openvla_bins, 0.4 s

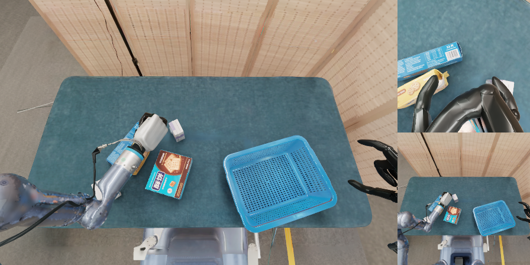R 376 74 402, -65 -20 73, -13 -92 -37, 100, tips -26 71 136, -32 156 134, -34 78 85, -46 79 69, -62 78 62. L -183 -26 611, -34 -9 93, 78 -58 23, 76, tips 26 83 128, 39 145 134, 37 79 83, 48 81 66, 63 82 57. Camera 733, 1 -38 -92

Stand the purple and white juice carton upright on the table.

128 128 128 128 128 128 255 128 128 128 128 128 128 128 128 128 128 128 128 128 128 128 84 125 120 114 138 114 246 129 124 131 127 133 127 128 128 128 128 128 128 128 128 128
